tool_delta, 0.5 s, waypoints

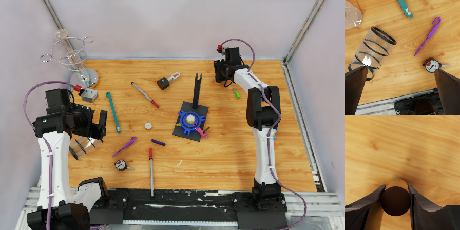R 225 929 767, -17 71 69, 97 0 25, 32. L -311 758 387, 16 82 55, 96 -1 -27, 93. Camera 962, -2 86 50, 100 2 0

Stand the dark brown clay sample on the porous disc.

R499502456500500501468 L499499501500499499500
